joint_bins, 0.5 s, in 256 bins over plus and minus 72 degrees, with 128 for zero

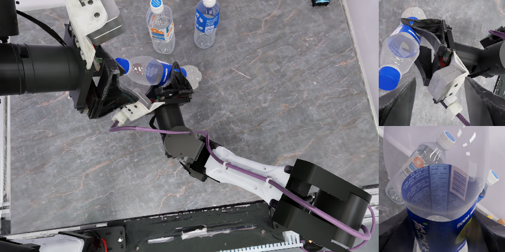R joints 56 115 61 61 46 -47, 395 33 195, 98 17 9, 7 -75 66, 48. L joints -19 102 128 -81 41 32, 318 93 348, 19 -76 -62, -92 -36 16, 52. Camera 166 5 726, 17 -2 -98, -12 -99 0

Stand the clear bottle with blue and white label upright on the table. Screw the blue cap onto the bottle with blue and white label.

119 172 203 103 109 178 101 128 129 129 128 128 128 155
